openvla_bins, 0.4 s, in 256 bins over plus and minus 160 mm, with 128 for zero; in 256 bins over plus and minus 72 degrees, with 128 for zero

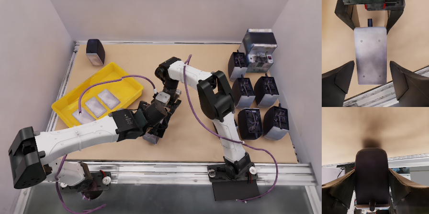R 0 43 861, -20 82 55, 90 37 -22, 61. L -28 66 771, 28 -15 95, 90 38 -20, 69. Camera 842, -1 -47 -88

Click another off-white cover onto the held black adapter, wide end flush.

128 128 128 128 128 128 117 128 128 128 128 128 128 198
